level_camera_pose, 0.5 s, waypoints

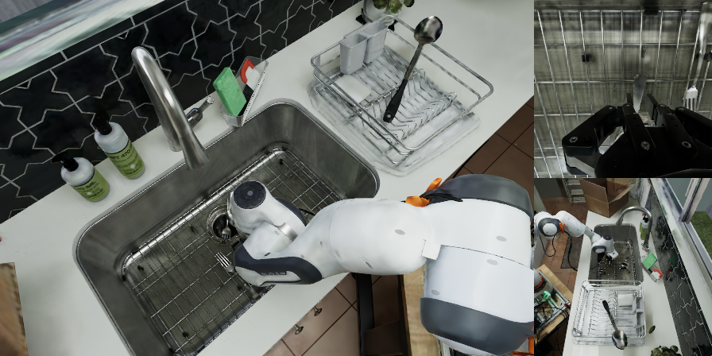R -40 982 304, 1 100 -1, -79 0 -62, 26. Camera 1043, 0 88 47, 100 1 0
R490745326501600499421500438026

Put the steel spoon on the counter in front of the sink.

R488751327500600499421500439026
